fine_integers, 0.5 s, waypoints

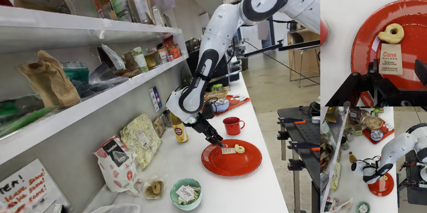R 479 60 59, -55 -10 -83, -18 98 0, 58. Camera 346 746 537, 48 -83 -29, -87 -40 -31
47869,5957,5915,2313,-25404,727,5761

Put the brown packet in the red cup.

47022,5974,1461,2410,-25191,813,5778
